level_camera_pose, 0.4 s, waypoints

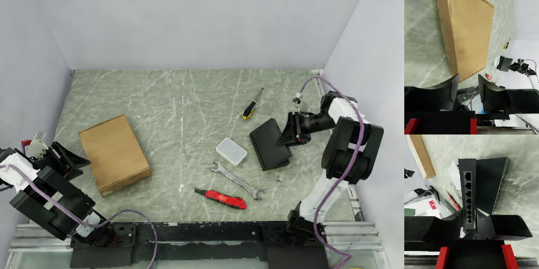R 292 857 490, -69 70 15, 72 67 19, 25. L -381 827 379, 40 66 63, 62 -71 34, 51. Camera 958, 1 85 52, 100 -1 0
R573714373431570515572567519025 L405707345540566563562429534051

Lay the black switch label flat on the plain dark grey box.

R572715372427566517568571517000 L405707345540566563562429534050
